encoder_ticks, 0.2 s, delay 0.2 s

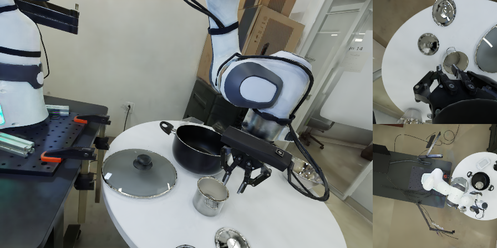R joints -29 37 12 -114 -14 151 -53, 576 -168 115, 0 1 -100, -71 70 0, 37. Camera 278 -511 411, 30 88 -37, 94 -20 28
1720,2472,2182,747,1886,3763,1449,37

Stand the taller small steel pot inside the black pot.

1741,2536,2160,776,1880,3798,1453,37
